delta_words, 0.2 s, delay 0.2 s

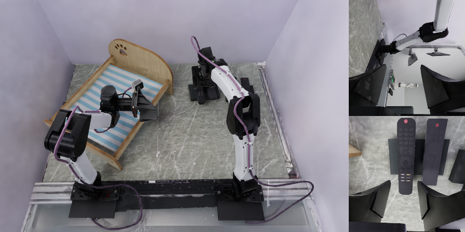R 150 843 666, -6 87 50, 99 0 11, 55. L -73 743 450, 100 -1 0, -1 -100 0, 70. Camera 958, 1 86 50, 100 -2 0

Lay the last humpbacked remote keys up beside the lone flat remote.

R down 1 away 1 ccw 1 open 1 L right 0 tipaway 0 close 1
